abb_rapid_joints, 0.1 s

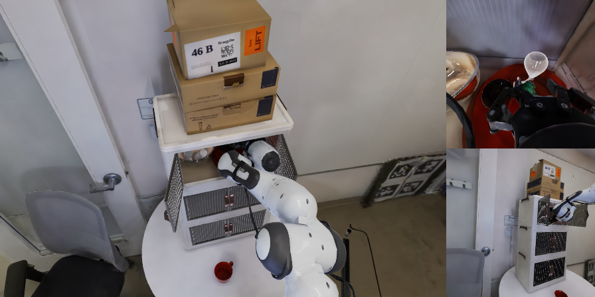R joints -44 41 32 -92 17 188 138, 821 -305 596, 85 -12 -51, -12 -99 4, 68. Camera 29 126 1492, 63 -26 -73, -39 -92 0
MoveAbsJ [-44.0,41.5,31.7,-92.2,16.7,187.7,137.9], vmax, fine, tool0;
g_MoveTo 68.0;

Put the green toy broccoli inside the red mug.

MoveAbsJ [-44.1,40.1,30.8,-93.3,17.2,187.6,138.4], vmax, fine, tool0;
